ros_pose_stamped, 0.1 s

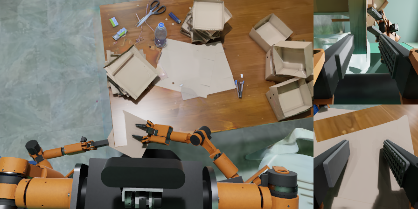R 288 64 17, 21 80 -57, 97 -25 0, 46. L 229 209 3, 23 -97 0, -1 0 100, 34. Camera 17 -21 1337, 30 -1 -96, 3 -100 1
right_pose: {position: {x: 0.2884, y: 0.0639, z: 0.0173}, orientation: {x: -0.699, y: -0.543, z: -0.369, w: 0.284}}
right_gripper: {position: 0.0460}
left_pose: {position: {x: 0.2286, y: 0.2089, z: 0.0029}, orientation: {x: 0.703, y: 0.077, z: 0.087, w: 0.702}}
left_gripper: {position: 0.0343}

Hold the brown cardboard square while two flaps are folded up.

right_pose: {position: {x: 0.2875, y: 0.0677, z: 0.0163}, orientation: {x: -0.699, y: -0.547, z: -0.365, w: 0.282}}
right_gripper: {position: 0.0468}
left_pose: {position: {x: 0.2287, y: 0.2089, z: 0.0028}, orientation: {x: 0.703, y: 0.077, z: 0.087, w: 0.701}}
left_gripper: {position: 0.0360}
